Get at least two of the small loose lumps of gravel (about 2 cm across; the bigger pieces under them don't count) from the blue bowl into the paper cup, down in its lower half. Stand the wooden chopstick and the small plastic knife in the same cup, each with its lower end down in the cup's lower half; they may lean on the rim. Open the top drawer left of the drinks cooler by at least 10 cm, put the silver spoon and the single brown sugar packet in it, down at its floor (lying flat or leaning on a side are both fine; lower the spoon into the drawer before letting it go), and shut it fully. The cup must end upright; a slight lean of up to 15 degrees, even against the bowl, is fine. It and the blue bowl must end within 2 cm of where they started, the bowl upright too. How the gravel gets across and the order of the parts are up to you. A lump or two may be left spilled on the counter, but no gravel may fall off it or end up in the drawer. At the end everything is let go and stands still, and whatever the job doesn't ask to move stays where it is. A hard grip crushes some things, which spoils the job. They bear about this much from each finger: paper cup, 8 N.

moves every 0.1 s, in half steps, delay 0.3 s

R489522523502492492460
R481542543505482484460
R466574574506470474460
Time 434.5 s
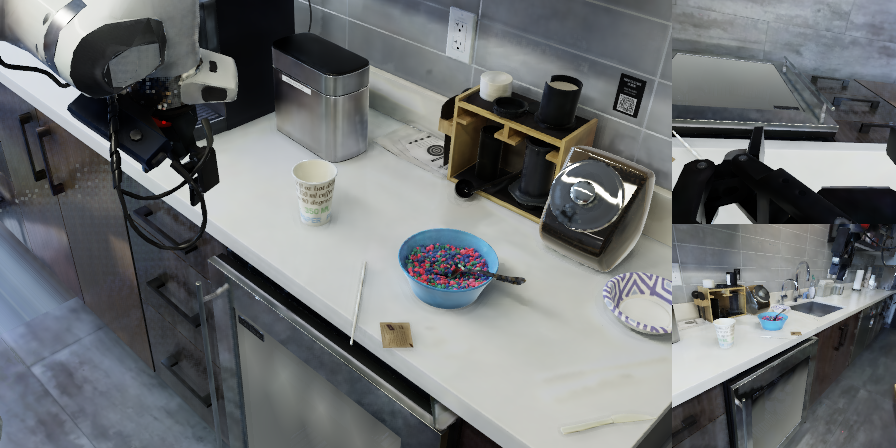C536 R442645470490597520422480559088e372579364

R455598591508462465460
R450614601509454457470
R448622605509450453479
R448624607511448453488
R449624609511448453500
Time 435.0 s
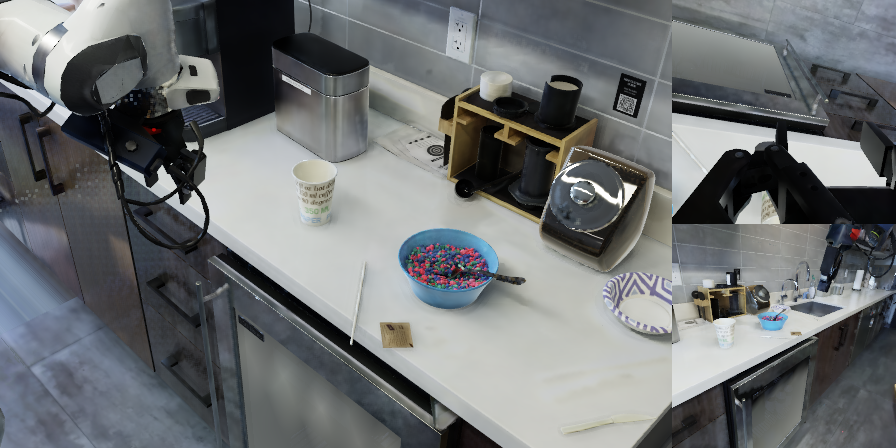C536 R438652480497597523415486550057e373578366

R452618607509450455500
R454614605509452457500
R462598593508460463500
R471584582508466469500
R478568569507472476500
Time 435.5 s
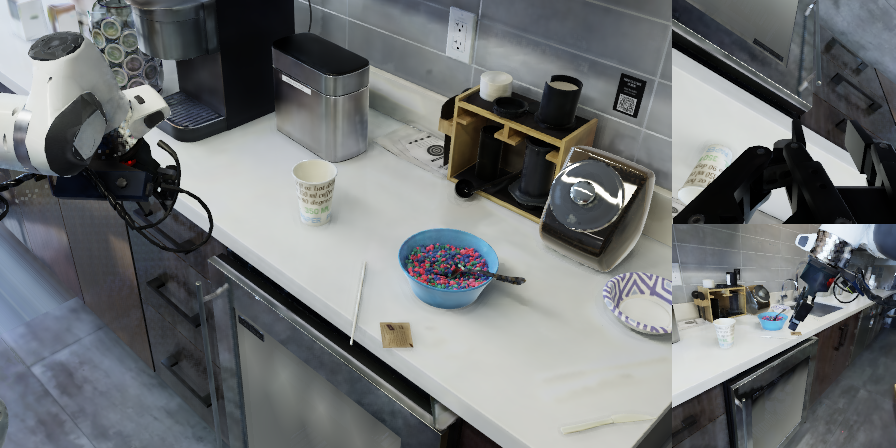C536 R426677504519592534402513518036e377576379

R484558563507476480500
R486548561507480482500
R488542561507482484500
R486542563507482486500
R484542567507482486500
